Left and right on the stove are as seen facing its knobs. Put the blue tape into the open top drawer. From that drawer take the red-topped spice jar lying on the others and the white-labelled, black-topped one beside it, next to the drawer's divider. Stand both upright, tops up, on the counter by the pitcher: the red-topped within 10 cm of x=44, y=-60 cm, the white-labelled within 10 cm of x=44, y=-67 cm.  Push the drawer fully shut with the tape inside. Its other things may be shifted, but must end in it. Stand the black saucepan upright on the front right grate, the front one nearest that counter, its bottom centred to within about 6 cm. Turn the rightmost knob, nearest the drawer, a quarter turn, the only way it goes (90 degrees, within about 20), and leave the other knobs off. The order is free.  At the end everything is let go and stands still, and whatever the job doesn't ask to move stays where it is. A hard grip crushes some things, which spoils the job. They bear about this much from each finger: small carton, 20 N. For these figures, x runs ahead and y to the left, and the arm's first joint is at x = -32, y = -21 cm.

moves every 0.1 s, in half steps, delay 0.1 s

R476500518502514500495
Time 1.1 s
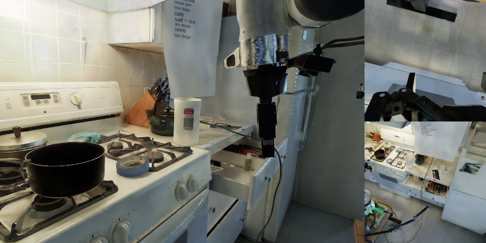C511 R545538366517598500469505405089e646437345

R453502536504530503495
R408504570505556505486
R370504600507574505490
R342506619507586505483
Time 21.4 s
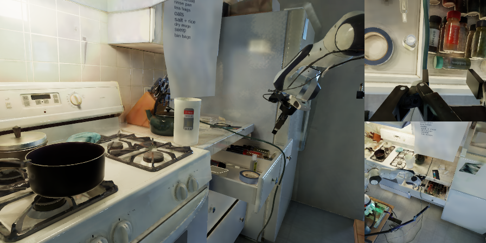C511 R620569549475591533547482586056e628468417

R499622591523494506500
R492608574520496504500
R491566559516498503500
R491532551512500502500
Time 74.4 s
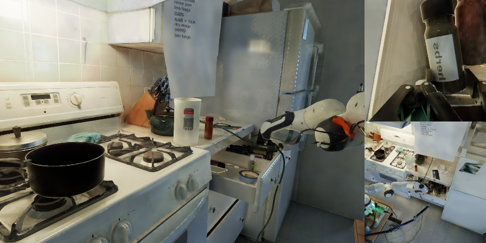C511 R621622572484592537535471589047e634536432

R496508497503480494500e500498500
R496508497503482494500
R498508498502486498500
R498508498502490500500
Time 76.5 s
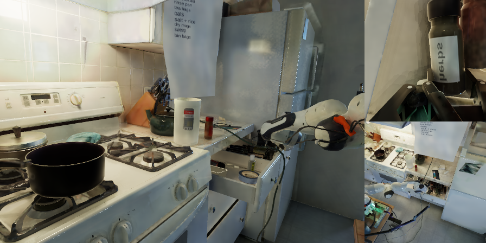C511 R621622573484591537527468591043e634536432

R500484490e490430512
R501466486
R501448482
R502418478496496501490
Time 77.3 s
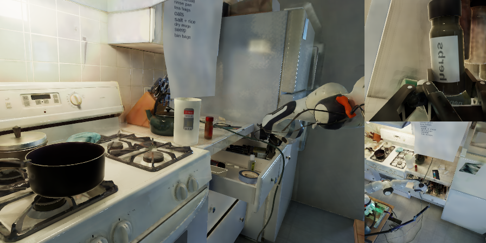C511 R623611573484591538527467590043e632518434

R457302437480518529490
R425312423480522533490
R400324412479526537490
R372348403481528537490
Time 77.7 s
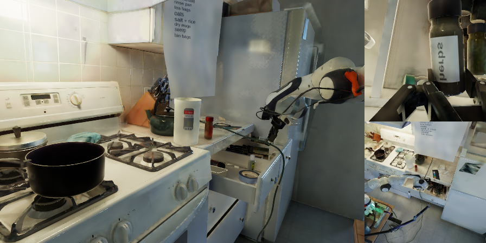C511 R620586570478591534537475589043e632498432

R356368396483528538490
R350394389485526536490
R351414383487524536490
R361448381492522531490
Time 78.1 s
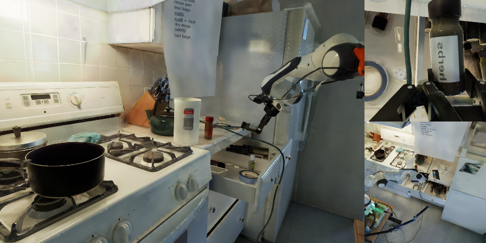C511 R600570561468589531550488586043e627482425

R370476378495518528490
R382506379498514524490
R392524380500512520490
R415522397501510516490
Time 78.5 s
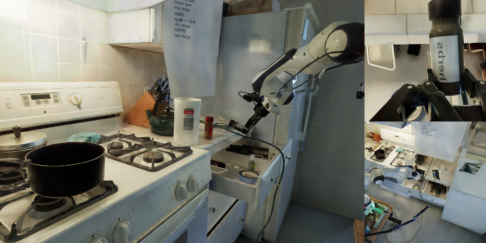C511 R580571548459585531557498582043e622473419

R435514411502506513490
R465494437502504509490
R486476457503502505490
R497464471503502505490
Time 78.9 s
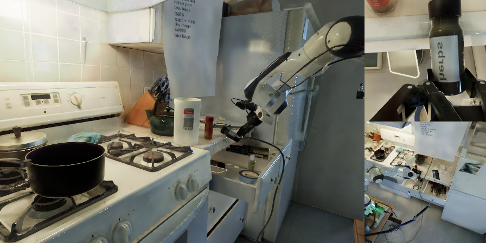C511 R570579538455584532559501581043e620471417

R500460478503502505490
R500460480503502505490
R499464482
R499470482
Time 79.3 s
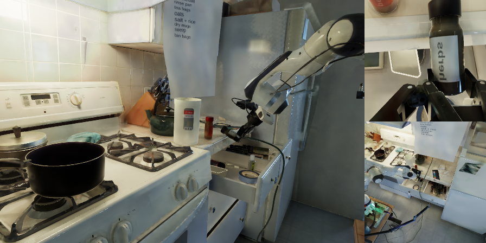C511 R570577537455583533559501580043e620469416

R499478484
R498488487
R499498494
R500504500
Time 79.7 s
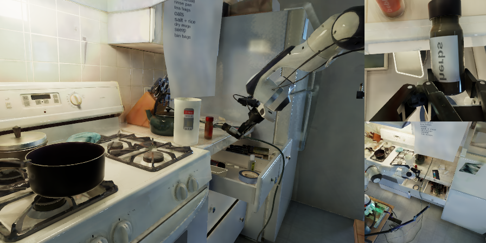C511 R570573535454582533560501580043e621466413

R499506504
R499506506
R499504508
R499504508
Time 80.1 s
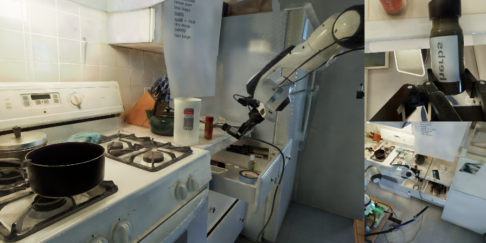C511 R570573534454582533560501580043e621465413

R499504508
R499504508
R499504508
R497504508
R497502508
R497500508
R497500508
R497500506
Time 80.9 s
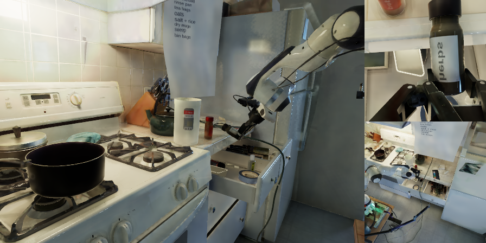C511 R570574534454582533560501580043e620466413

hold
hold
hold
hold
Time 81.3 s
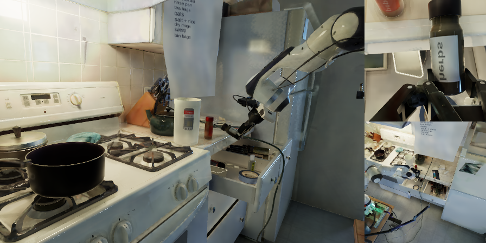C511 R570574535454582534560501580043e620467414

hold
R496516501
R491532502
R487548506
R486556510
R483558513
R483556517
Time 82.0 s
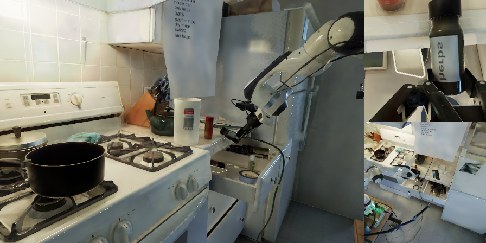C511 R568580535454583533560501580043e619470416

R480550519
R478552518
R481542515
R484532511
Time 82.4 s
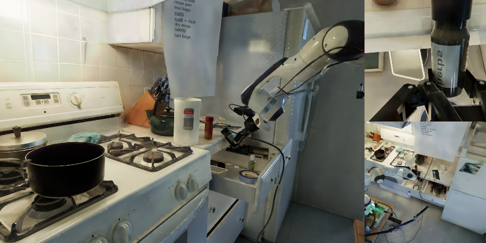C511 R566586537454583533560501580042e618474419

R497490504507500507490
R507450495512500514490
R509414494520500526490
R516388491524500533490
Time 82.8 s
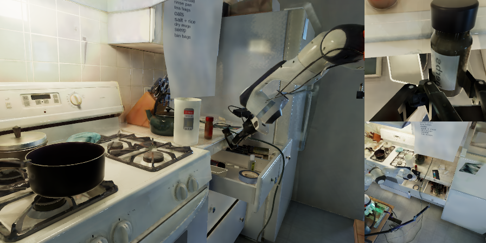C511 R564586539451579537560500580041e620476420

R500382498532498545490
R483392503536498547490
R482422499530496536490
R461446513530498534490
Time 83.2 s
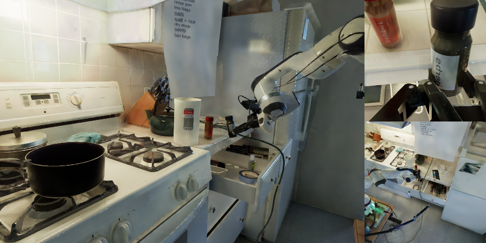C511 R563571542435559549561502579041e631473421

R438464527530496536490
R410486546526496535490
R400506567523496531490
R410520571516498521490e457602547
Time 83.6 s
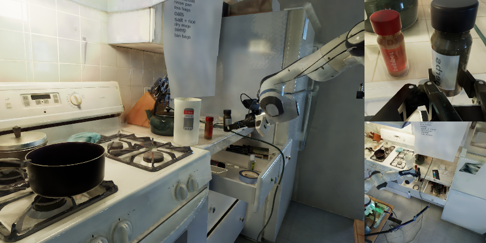C511 R554565545427540555561501580040e636477424

R418524568513498517490e446600539
R440514550510500510490
R464502532507500505490
R482490519506500503490
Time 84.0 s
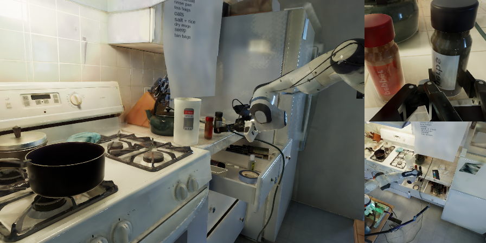C511 R544570553424532557560502580040e631489429

R494484513
R499484508
R496488501
R494492497
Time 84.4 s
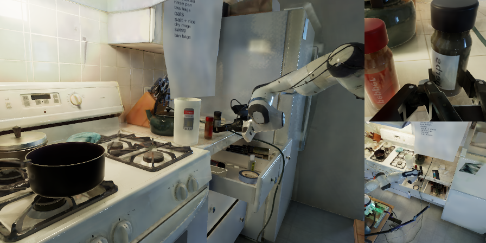C511 R543569555424531558561501579040e630492430

R493496495
R495496495
R499496496
R501496496
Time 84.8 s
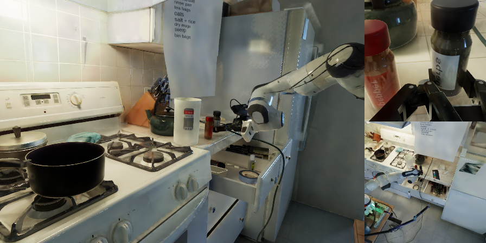C511 R542569555424530557560501580040e629492430

R502496498
R502496498
R503496496
R503498496
R501500496
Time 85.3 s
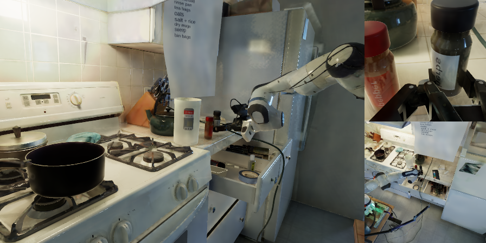C511 R542569555424530558560500580040e629492430

R501502496
R501502494
R501502494
R501502494
R501502496
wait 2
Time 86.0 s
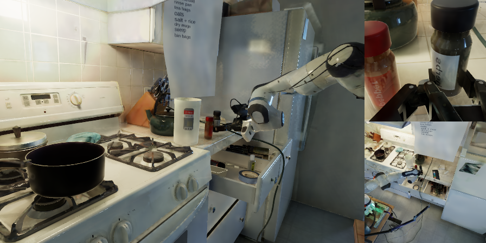C511 R542569555424530557560500580040e629492430

hold
R502514498490500498490
R502528498478500496490
R502538498478498496490
R498540500485498495490
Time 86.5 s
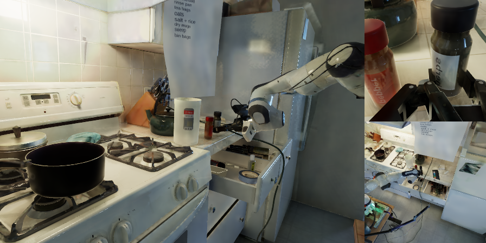C511 R543571555424533556560505580040e629491430

R494528501492500497490
R493520505
R493516505498500498522
R495514507498500498522
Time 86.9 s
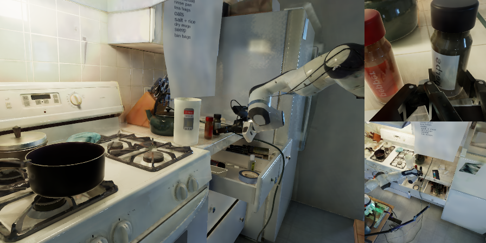C511 R543573554424536554560508580040e628492430

R495514507498500498522
R495514507499500496514
R495514507501500496505
R497512508
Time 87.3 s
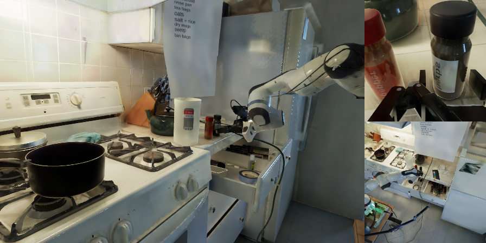C511 R543573554424537553559508580063e628492430

R498510510
R500508510
R501504508
R501500506
